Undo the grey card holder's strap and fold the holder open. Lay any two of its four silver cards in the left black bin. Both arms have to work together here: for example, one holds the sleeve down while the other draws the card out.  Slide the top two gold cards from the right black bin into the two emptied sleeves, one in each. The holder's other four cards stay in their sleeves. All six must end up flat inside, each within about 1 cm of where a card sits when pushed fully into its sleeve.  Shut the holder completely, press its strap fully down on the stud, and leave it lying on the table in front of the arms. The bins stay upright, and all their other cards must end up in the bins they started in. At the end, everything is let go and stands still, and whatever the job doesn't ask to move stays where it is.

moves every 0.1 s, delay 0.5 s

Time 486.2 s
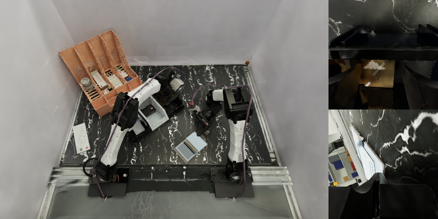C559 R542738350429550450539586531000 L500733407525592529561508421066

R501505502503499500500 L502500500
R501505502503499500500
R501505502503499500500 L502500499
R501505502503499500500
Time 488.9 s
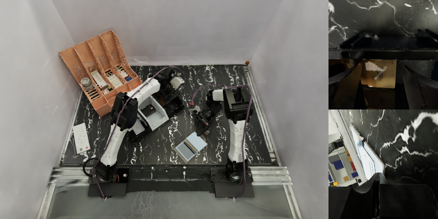C559 R542738350429550450539586531000 L501732408527591531560509420066

R501505502503499500500 L497503499
R501505502503499500500 L498502499
R501505502503499500500 L498502499
R501505502503499500500 L498502499
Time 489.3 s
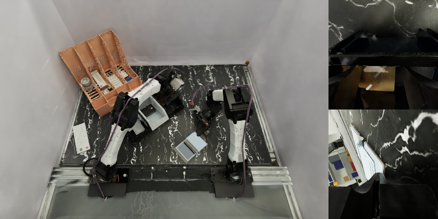C559 R542738350429550450539586531000 L500734408526592530560509420066

R501505502503499500500 L498502499
R501505502503499500500 L498502499
R501505502503499500500 L498502499
R501505502503499500500 L498502499
R501505502503499500500 L499502499499500500495
R501505502503499500500 L500502498499500501495
R501505502503499500500 L500502498499500501494
R501505502503499500500 L501502496499500501494
R501505502503499500500 L501502496499500501495
R501505502503499500500 L502502495499501501494
R501505502503499500500 L502502494498501501494
R501505502503499500500 L502502494498501501495
R501505502503499500500 L503501495499501501495
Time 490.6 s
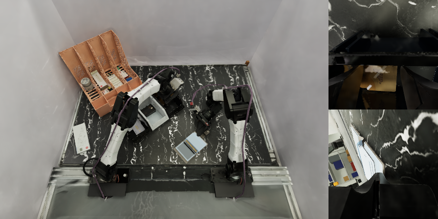C559 R542738350429550450539586531000 L500734409527591531560509421057

R501505502503499500500 L503501495
R501505502503499500500 L502499496
R501505502503499500500 L501496497499500501507
R501505502503499500500 L501493496
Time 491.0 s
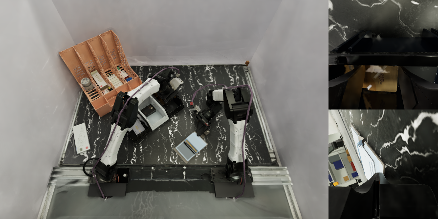C559 R542738350429550450539586531000 L500734409526591531561509421053

R501505502503499500500 L501490496
R501505502503499500500 L502487497
R501505502503499500500 L503485497
R501505502503499500500 L503485499
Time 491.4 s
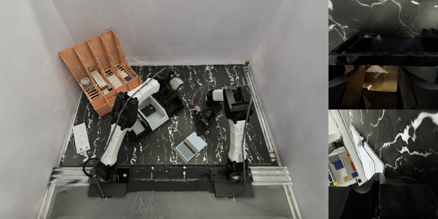C559 R542738350429550450539586531000 L500734409526591531561509421053

R501505502503499500500 L504485500
R501505502503499500500 L504485502
R501505502503499500500 L504485503
R501505502503499500500 L505485504503500499500
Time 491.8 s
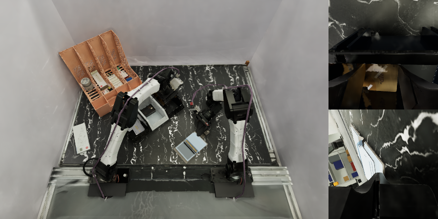C559 R542738350429550450539586531000 L499734407525593528561508421053

R501505502503499500500 L505485504503500498500
R501505502503499500500 L505486505503500498500
R501505502503499500500 L504488506504500498500
R501505502503499500500 L503489507504500498500
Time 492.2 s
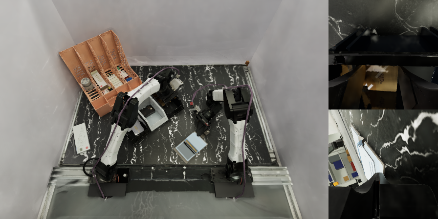C559 R542738350429550450539586531000 L499734407525593527561507421053

R501505502503499500500 L503491507504500498500
R501505502503499500500 L503491507504500498500
R501505502503499500500 L503491507504500498500
R501505502503499500500 L503492506504500498500
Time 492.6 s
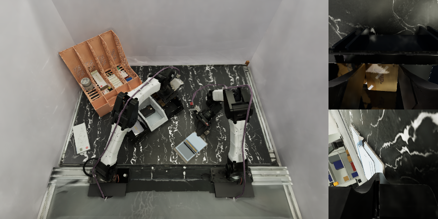C559 R542738350429550450539586531000 L499733406524593526560507421053

R501505502503499500500 L503492506503500498500
R501505502503499500500 L502493505503500499500
R501505502503499500500 L502493504
R501505502503499500500 L501494503
R501505502503499500500 L500495502
R501505502503499500500 L500497501
R501505502503499500500 L499498500
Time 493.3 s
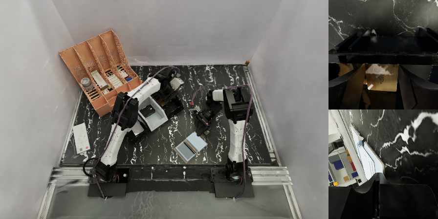C559 R542738350429550450539586531000 L500732407525593528561507421053

R501505502503499500500
R501505502503499500500
R501505502503499500500
R501505502503499500500
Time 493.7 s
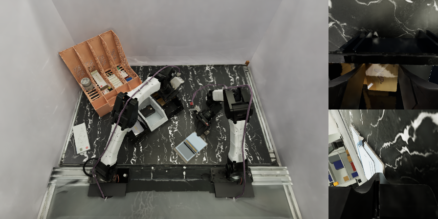C559 R542738350429550450539586531000 L500732408525592529561508421053

R501505502503499500500
R501505502503499500500
R501505502503499500500
R501505502503499500500
R501505502503499500500 L500502499
R501505502503499500500 L500502499
R501505502503499500500 L500491499500500499500
R501505502503499500500 L501481499501501498500
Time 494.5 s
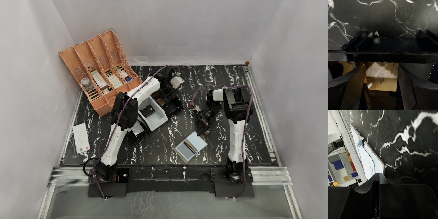C559 R542738350429550450539586531000 L500731408525592529561508421053

R501505502503499500500 L501470500
R501505502503499500500 L502462499502501497500
R501505502503499500500 L501460498501501497500
R501505502503499500500 L499464495500501498500
R501505502503499500500 L503466482
R501505502503499500500 L507469468497501499500
R501505502503499500500 L511476452495490499500
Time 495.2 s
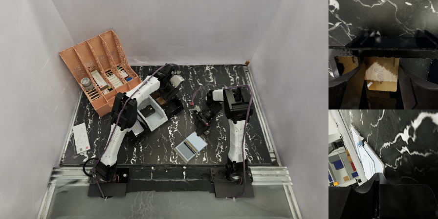C559 R542738350429550450539586531000 L501724409527591532561510421053

R501505502503499500500 L516482443494479498500
R501505502503499500500 L516493440493468498500
R501505502503499500500 L515502443493462498500
R501505502503499500500 L512509447493457498500
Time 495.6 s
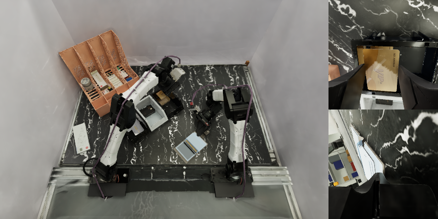C559 R542738350429550450539586531000 L502712408530589536561511421053

R501505502503499500500 L510511450493455498500
R501505502503499500500 L510512450494454498500
R501505502503499500500 L509513449494453498500
R501505502503499500500 L508517448495453499500
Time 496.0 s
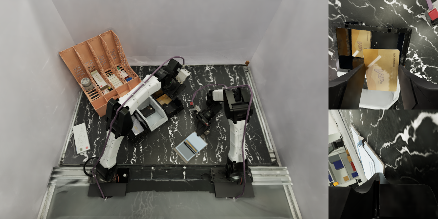C559 R542738350429550450539586531000 L510702390528588539573507432053

R501505502503499500500 L507519448495452500500
R501505502503499500500 L507522450495452501500
R501505502503499500500 L507525452496452501500
R501505502503499500500 L510534457496452502500
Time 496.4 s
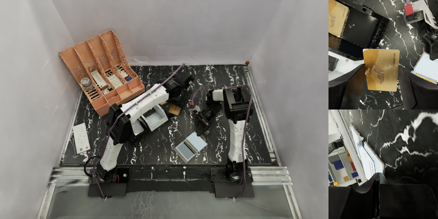C559 R542738350429550450539586531000 L518702375517588544593500463053

R501505502503499500500 L508546458495453504500
R501505502503499500500 L506554464495454506500
R501505502503499500500 L503556468496456506500
R501505502503499500500 L500554478497461506500
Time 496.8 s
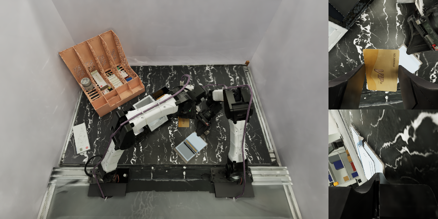C559 R542738350429550450539586531000 L525701357507589545600492501053

R501505502503499500500 L497553484498467506500
R501505502503499500500 L495550491499477507500
R501505502503499500500 L495549494499485508500
R501505502503499500500 L492546497498491509500
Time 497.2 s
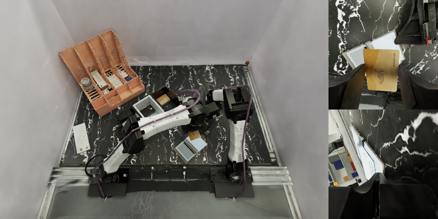C559 R542738350429550450539586531000 L533710344494591540592489538053

R501505502503499500500 L491547497498495510500
R501505502503499500500 L489543498498497510500
R501505502503499500500 L489540498497498510500
R501505502503499500500 L488535497497498510500
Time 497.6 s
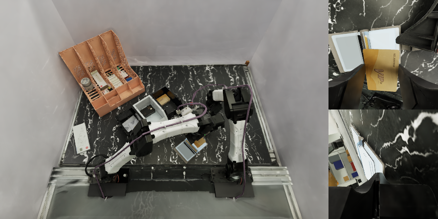C559 R542738350429550450539586531000 L536718340487592537579487559053

R501505502503499500500 L487532497497498510500
R501505502503499500500 L486532497497498511500
R501505502503499500500 L486531496497499511500
R501505502503499500500 L485531496497499511500
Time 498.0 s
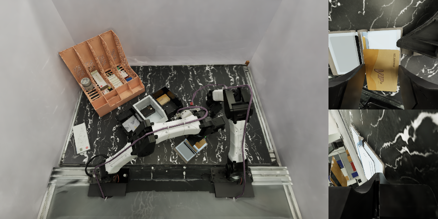C559 R542738350429550450539586531000 L537723340486592537577486562053

R501505502503499500500 L485530496497499511500
R501505502503499500500 L486527497497499510500
R501505502503499500500 L489519498498499507500
R501505502503499500500 L492507498499500504500
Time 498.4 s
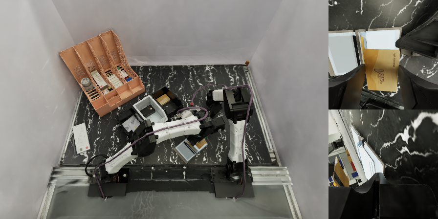C559 R542738350429550450539586531000 L537723341486592537577486562053

R501505502503499500500 L495498499
R501505502503499500500 L498495500
R501505502503499500500 L499494500
R501505502503499500500 L499495500
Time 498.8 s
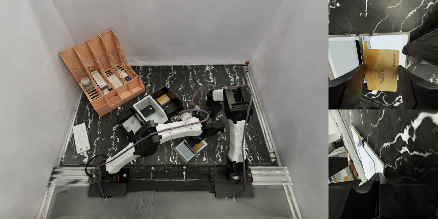C559 R542738350429550450539586531000 L535732340479591535577494563053

R501505502503499500500 L500495501
R501505502503499500500 L501495501
R501505502503499500500 L501495501
R501505502503499500500 L501495501
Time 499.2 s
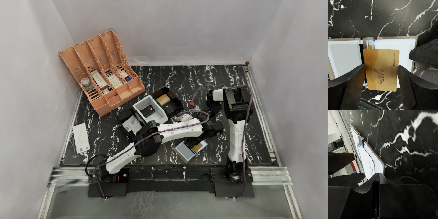C559 R542738350429550450539586531000 L534732340478591535577495563053

R501505502503499500500 L501495501
R501505502503499500500 L501495501
R501505502503499500500 L501496501
R501505502503499500500 L501498501
R501505502503499500500 L501499501
R501505502503499500500 L501500502
R501505502503499500500 L501502502
R501505502503499500500 L502503502
R501505502503499500500 L502503501
R501505502503499500500 L502503502
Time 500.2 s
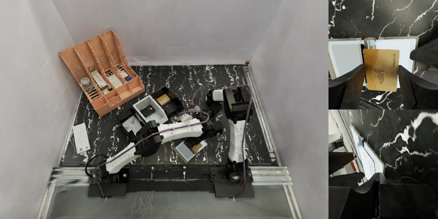C559 R542738350429550450539586531000 L534732339478591534577495563053

R501505502503499500500 L502503501
R501505502503499500500 L503502502
R501505502503499500500 L503502502
R501505502503499500500 L504501502
R501505502503499500500 L503501501
R501505502503499500500 L502500501
R501505502503499500500
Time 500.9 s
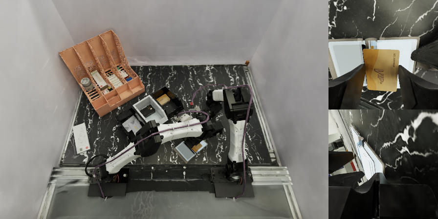C559 R542738350429550450539586531000 L533732339477591534577496563053

R501505502503499500500
R501505502503499500500
R501505502503499500500
R501505502503499500500
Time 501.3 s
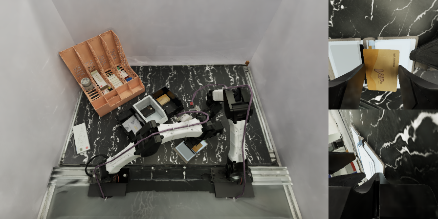C559 R542738350429550450539586531000 L534733340478591535577494563053

R501505502503499500500 L499501500
R501505502503499500500 L499502500
R501505502503499500500 L499503500
R501505502503499500500 L499503500
R501505502503499500500 L500503500
R501505502503499500500 L500503500
R501505502503499500500
R501505502503499500500
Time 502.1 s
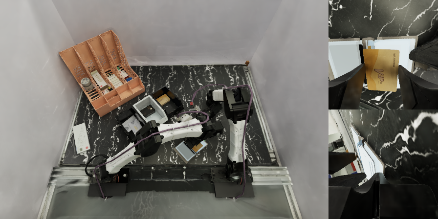C559 R542738350429550450539586531000 L534733340478591535578495563053

R501505502503499500500
R501505502503499500500
R501505502503499500500
R501505502503499500500
